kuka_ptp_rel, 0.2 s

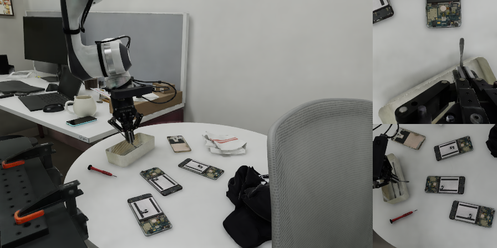R joints 22 48 7 -111 -41 142 -23, 486 220 88, 1 -36 -93, -100 5 -3, 4. Camera 110 -545 465, 59 72 -35, 78 -62 4

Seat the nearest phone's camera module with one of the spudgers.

PTP_REL {A1 -2.02, A2 -3.22, A3 -1.18, A4 -5.86, A5 -2.52, A6 4.80, A7 0.41}
GRIP(0.0)
